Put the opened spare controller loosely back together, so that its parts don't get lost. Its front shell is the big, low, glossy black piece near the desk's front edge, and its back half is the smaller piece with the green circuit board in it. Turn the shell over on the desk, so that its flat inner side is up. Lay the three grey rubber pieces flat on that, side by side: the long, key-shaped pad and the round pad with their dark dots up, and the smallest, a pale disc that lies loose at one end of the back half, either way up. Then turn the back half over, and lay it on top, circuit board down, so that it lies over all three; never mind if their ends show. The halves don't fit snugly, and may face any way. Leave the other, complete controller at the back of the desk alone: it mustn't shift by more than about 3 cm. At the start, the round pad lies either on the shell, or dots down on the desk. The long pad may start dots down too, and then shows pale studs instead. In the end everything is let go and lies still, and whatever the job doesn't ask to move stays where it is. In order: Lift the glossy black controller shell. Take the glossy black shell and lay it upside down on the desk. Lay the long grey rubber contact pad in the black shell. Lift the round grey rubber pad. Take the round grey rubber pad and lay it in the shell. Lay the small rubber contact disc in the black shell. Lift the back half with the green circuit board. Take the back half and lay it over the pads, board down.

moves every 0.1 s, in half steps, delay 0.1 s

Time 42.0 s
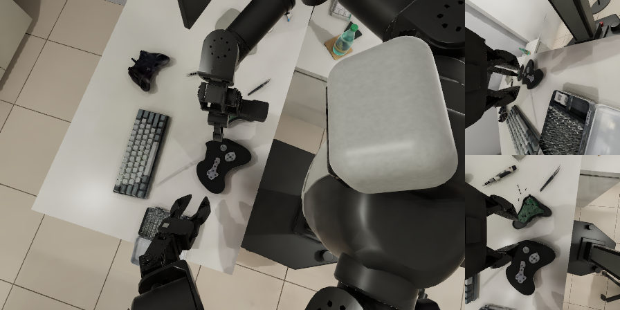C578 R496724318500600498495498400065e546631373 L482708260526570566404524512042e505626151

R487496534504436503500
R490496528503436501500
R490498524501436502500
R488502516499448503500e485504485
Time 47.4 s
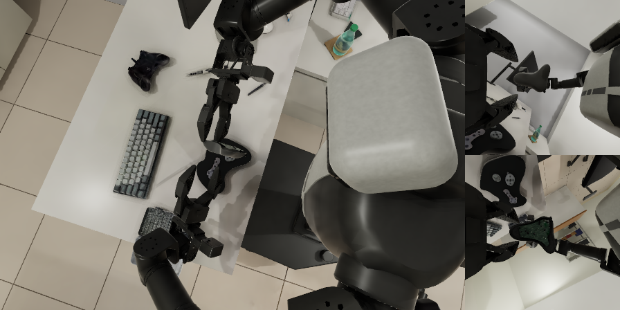C578 R489687293474520406447415496050e566638381 L489687282531465588561578510086e495657189

hold
hold
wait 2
L503498510503502501500
L508492519
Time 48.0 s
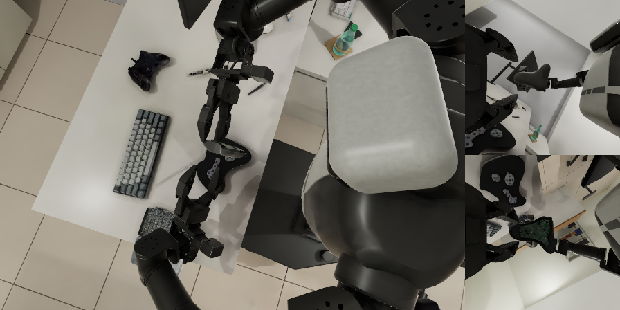C578 R489687293474520405447415496050e566638381 L489687283532465588561579510086e494657190

L515482540504504500500
L518476551506506499500
L519476553507506501500
L516482543504504500500e486492525
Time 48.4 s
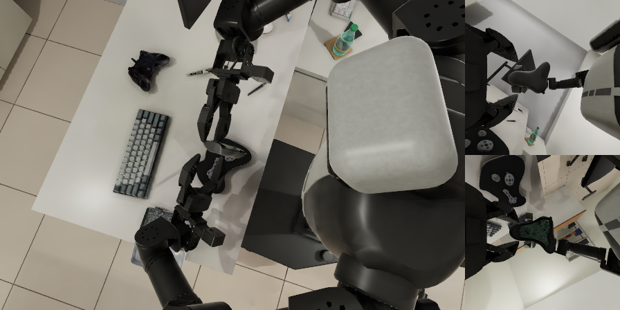C578 R490687293474520405447415496050e566638381 L492683292535462585561578510086e494657194

L513486534e487488514
L520488528
L513492520
L509492513
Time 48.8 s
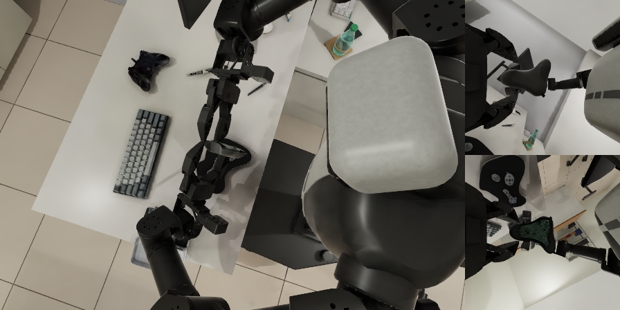C578 R490687293474520405447415496050e566638381 L495681298535461585562578510086e492656196

L505496509500500500460
L504496503500500500460
L500498500500500500460
L500498500502500499460
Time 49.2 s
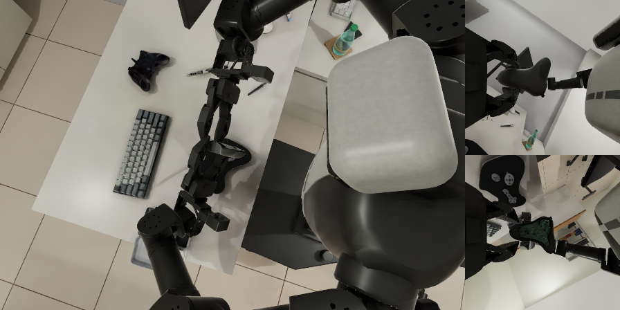C578 R490687293474520405447415497050e566638381 L495681299535461585561578510066e492656196

L500498500502500499460
L498498501500500500460
hold
hold
